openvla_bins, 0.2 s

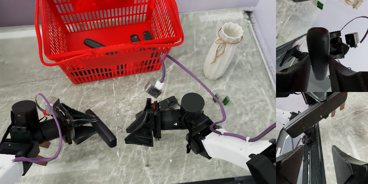R -25 117 730, -100 6 6, 4 -33 94, 56. L -126 91 741, 81 -25 53, 7 -86 -50, 35. Camera 870, 0 -44 -90

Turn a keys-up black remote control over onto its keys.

127 135 135 169 141 130 154 125 134 139 99 100 128 0
